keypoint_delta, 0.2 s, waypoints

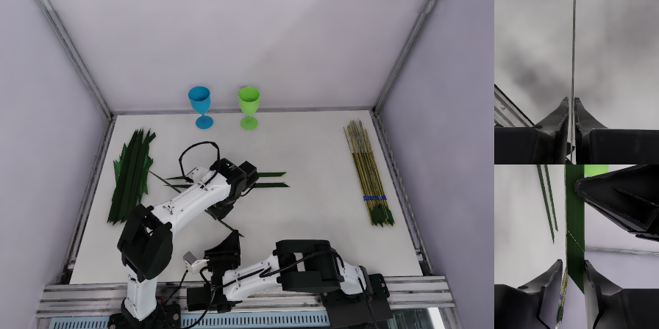R -48 873 311, -10 13 99, 3 -99 13, 21. L -104 861 378, -44 88 18, 60 14 79, 2. Camera 985, -1 84 55, 100 1 0

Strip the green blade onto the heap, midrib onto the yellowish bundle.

R500500500500490501500510499 L499491502495499493500499500
